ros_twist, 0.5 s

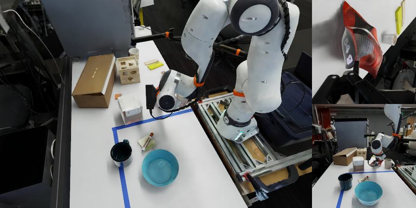R 274 -332 122, -23 -77 -60, -15 -58 80, 71. Camera 529 366 871, -18 -62 -76, -96 28 0

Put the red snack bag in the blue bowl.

twist: {linear: {x: -0.004, y: 0.002, z: -0.038}, angular: {x: 0.00, y: -0.01, z: 0.07}}
gripper: {position: 0.089}
